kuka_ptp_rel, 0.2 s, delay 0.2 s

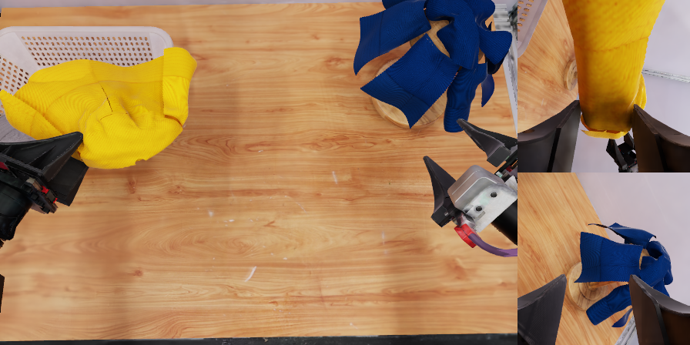R joints -7 56 47 -6 -44 -56, 338 -248 292, 77 61 -19, 55 -47 69, 62. L joints 10 61 40 5 32 -82, 349 247 271, 89 -38 -23, 22 -7 97, 48. Camera 149 1 823, 28 0 -96, -2 -100 0

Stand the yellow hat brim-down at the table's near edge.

R: PTP_REL {A1 9.85, A2 6.45, A3 -2.52, A4 15.47, A5 4.13, A6 -2.58}
R: GRIP(62.5)
L: PTP_REL {A1 -0.41, A2 0.59, A3 0.71, A4 -0.50, A5 1.29, A6 0.37}
L: GRIP(7.0)
